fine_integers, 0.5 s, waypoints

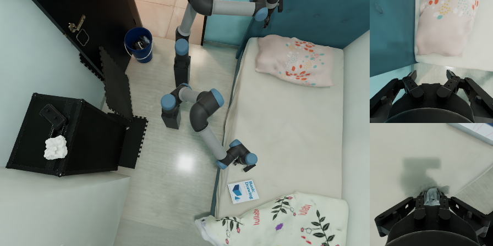R 635 -555 481, 0 0 -100, -72 -69 0, 34. L 610 511 782, 17 4 -98, 9 -100 -3, 85. Camera 221 -673 1881, -5 23 -97, 98 21 0
63511,-55536,48085,28903,-12307,-61,3405,60983,51081,78230,-30906,-1358,-2683,8480

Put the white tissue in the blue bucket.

63659,-55634,50137,28870,-12293,41,30,60996,51090,78225,-30907,-1363,-2680,8494
